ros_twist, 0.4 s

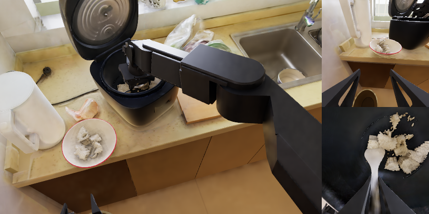R 627 27 147, 7 23 -97, 17 -96 -22, 16. L 307 253 89, 97 7 -24, 7 -100 0, 70. Camera 113 71 773, 54 -15 -83, -27 -96 0

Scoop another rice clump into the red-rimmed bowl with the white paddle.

right_twist: {linear: {x: 0.017, y: -0.007, z: -0.020}, angular: {x: 0.05, y: -0.13, z: 0.15}}
right_gripper: {position: 0.000}
left_twist: {linear: {x: 0.000, y: 0.000, z: 0.000}, angular: {x: 0.00, y: 0.00, z: 0.00}}
left_gripper: {position: 0.070}
